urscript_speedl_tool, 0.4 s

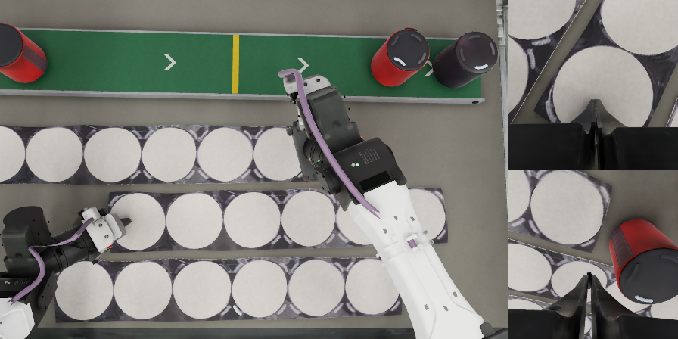R 128 763 94, -9 95 30, 95 0 30, 5. L -219 857 -17, 72 54 42, 50 0 -86, 0. Camera 878, 3 99 10, 100 -3 0

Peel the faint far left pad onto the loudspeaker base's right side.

speedl(in_tool([0.008, 0.117, -0.008, -0.09, -0.03, 0.25]), a=5) # right
rq_move(255) # right
speedl(in_tool([0.000, 0.000, 0.000, 0.00, 0.00, 0.00]), a=5) # left
rq_move(255) # left
